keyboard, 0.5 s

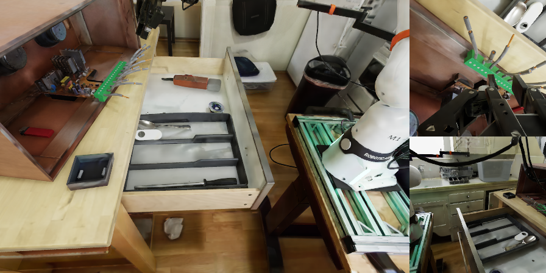R -189 269 682, -41 85 -32, 63 1 -78, 27. Camera 414, 4 74 67, 100 -6 0

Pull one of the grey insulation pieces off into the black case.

> f1
